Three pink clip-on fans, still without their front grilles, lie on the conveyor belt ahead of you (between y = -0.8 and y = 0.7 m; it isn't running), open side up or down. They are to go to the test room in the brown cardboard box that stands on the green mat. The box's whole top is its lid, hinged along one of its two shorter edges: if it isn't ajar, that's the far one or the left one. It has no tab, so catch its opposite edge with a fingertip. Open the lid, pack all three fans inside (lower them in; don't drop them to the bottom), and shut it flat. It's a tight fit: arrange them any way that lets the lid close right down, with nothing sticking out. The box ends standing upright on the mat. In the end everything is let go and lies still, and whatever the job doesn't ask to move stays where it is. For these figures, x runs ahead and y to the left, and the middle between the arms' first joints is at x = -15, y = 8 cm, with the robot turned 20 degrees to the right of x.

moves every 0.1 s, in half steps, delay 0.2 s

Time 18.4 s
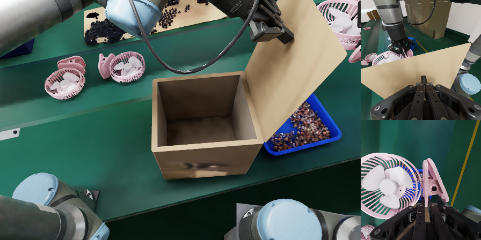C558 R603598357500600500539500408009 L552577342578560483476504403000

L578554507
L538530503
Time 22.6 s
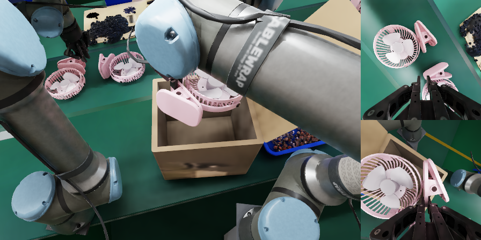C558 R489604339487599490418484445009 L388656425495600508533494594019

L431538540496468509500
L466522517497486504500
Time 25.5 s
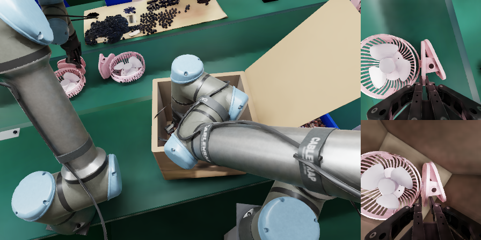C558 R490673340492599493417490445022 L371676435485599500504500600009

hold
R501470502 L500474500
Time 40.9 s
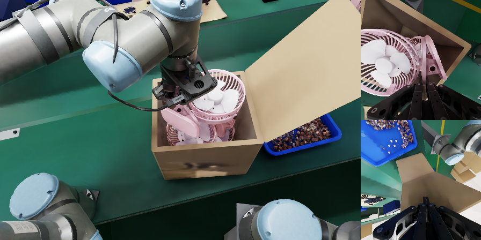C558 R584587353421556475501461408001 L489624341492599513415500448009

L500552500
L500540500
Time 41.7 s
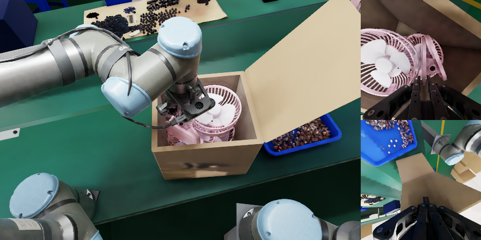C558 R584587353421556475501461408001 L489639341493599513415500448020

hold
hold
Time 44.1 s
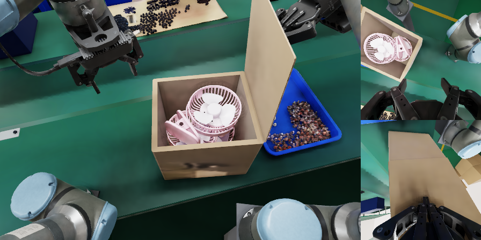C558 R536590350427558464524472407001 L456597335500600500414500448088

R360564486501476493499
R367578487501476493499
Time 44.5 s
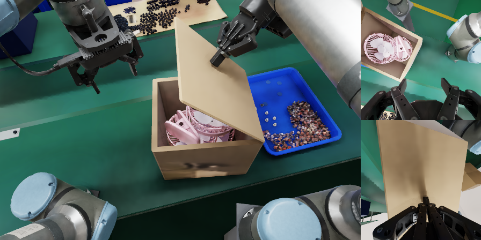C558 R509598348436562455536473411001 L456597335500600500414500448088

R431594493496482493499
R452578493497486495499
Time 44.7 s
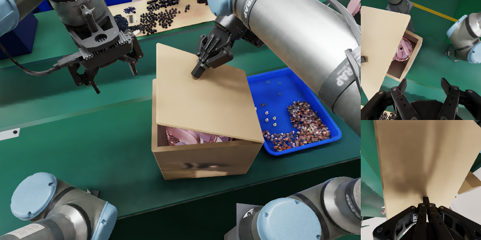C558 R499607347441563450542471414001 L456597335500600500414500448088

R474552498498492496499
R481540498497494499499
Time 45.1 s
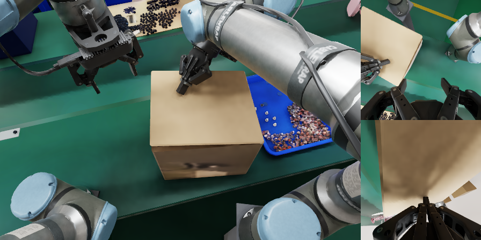C558 R490620346447564444548468418001 L456597335500600500414500448088

R493518499
R493516499499496498499
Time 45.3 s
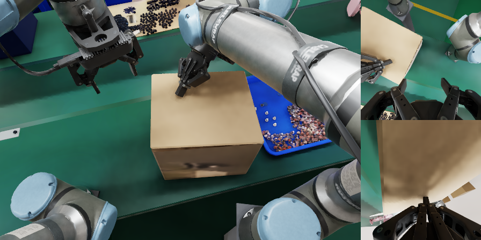C558 R489623346448564443549468419001 L456597335500600500414500448088

R496510500
R500504500
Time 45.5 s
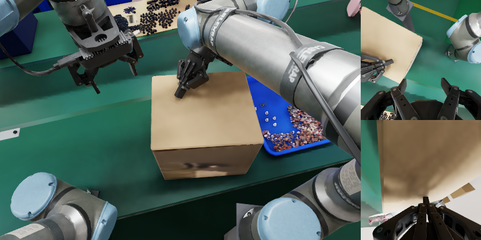C558 R489624346448564443549468419001 L456597335500600500414500448088

R501500502
hold
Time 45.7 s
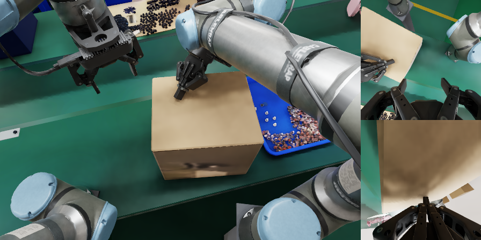C558 R488625346449564442550467420001 L456597335500600500414500448088

hold
hold
R500502500
R500504500
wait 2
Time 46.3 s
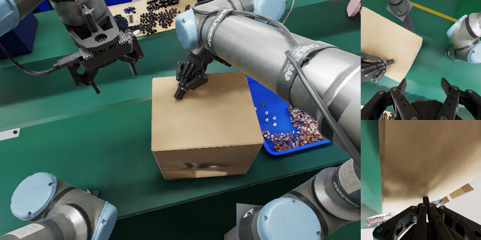C558 R488625346449564442550467420001 L456597335500600500414500448088

hold
hold
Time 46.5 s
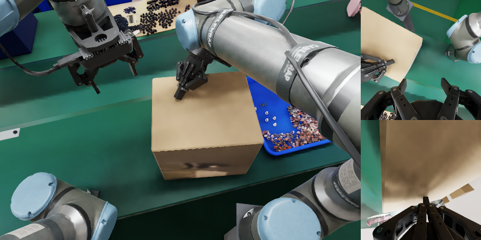C558 R488626346449564442550467420001 L456597335500600500414500448088

R502488504500500500514
R505472509500500500508
R506464512500500500524
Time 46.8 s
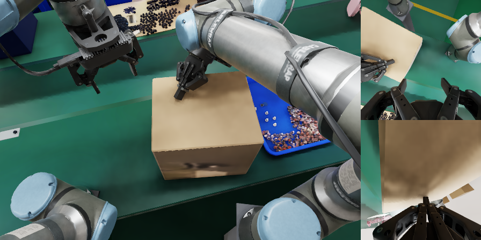C558 R488626346449564442550467420002 L456597335500600500414500448088

R509468513500500500512
R509476513500500500534
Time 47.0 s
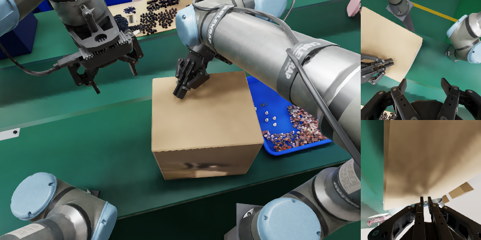C558 R489623347449564442550467420013 L456597335500600500414500448088

R509480513501500502520
R507484514501500502535
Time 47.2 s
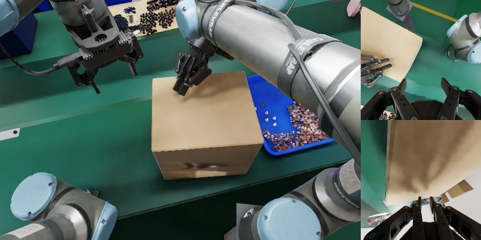C558 R490620348449564442550467420026 L456597335500600500414500448088

R507484514500500500521
R506484512500500500534
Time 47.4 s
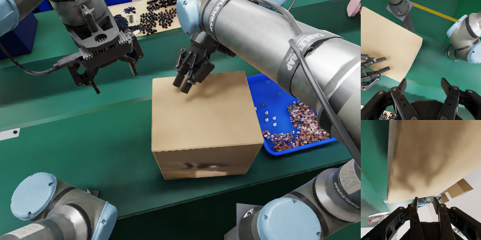C558 R490619349449564442550467420044 L456597335500600500414500448088

R508486512500500500520
R505490509500500500525
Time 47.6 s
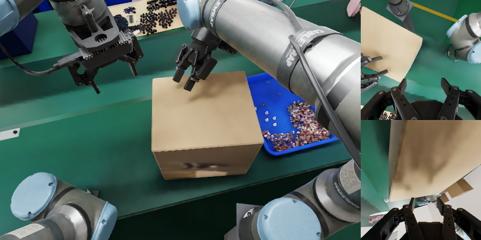C558 R491617350449564442550467420061 L456597335500600500414500448088

R504492507500500500511
R502496504500500500507
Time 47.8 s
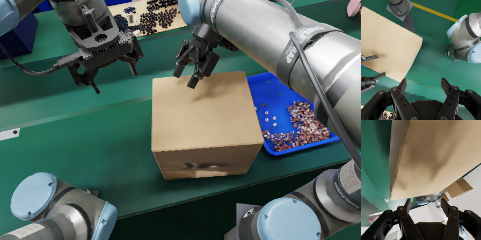C558 R492616351449564442550467420079 L456597335500600500414500448088

hold
hold
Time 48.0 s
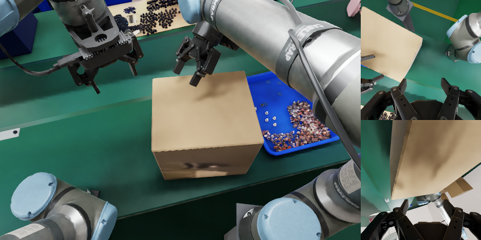C558 R492616351449564442550467420088 L456597335500600500414500448088

hold
hold
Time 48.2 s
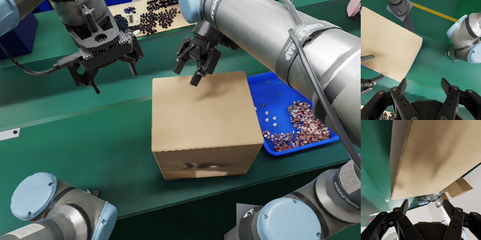C558 R492616352449564442550467420088 L456597335500600500414500448088

hold
hold
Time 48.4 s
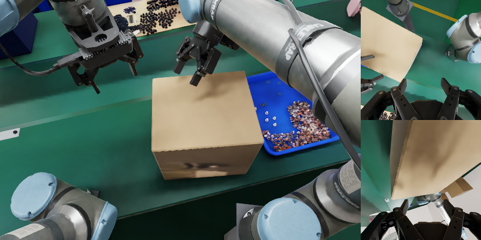C558 R492616352449564442550467420088 L456597335500600500414500448088

hold
hold
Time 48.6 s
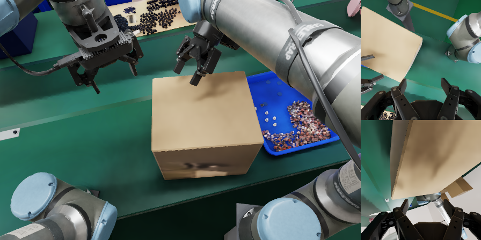C558 R492616352449564442550467420088 L456597335500600500414500448088

hold
hold
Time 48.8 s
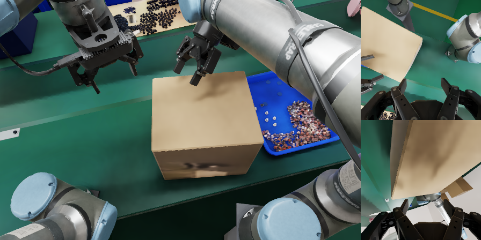C558 R492616352449564442550467420088 L456597335500600500414500448088

hold
hold
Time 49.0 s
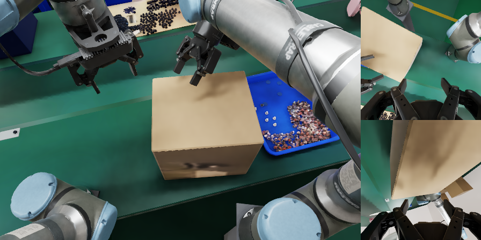C558 R492616352449564442550467420088 L456597335500600500414500448088

hold
hold
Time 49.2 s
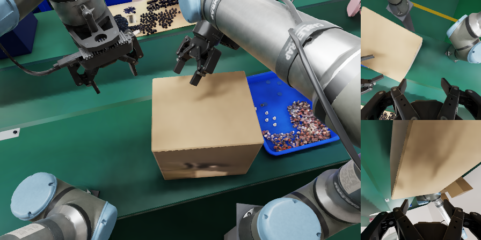C558 R492616352449564442550467420088 L456597335500600500414500448088

done
